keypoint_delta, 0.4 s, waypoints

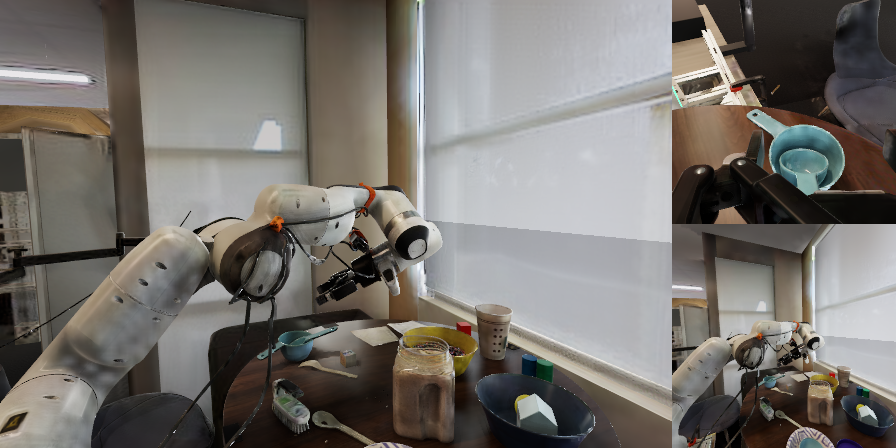R -52 245 830, -89 45 -2, -3 -2 100, 87. Camera 410, 0 7 100, 100 2 0

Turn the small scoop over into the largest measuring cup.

R493467497508518497511521506
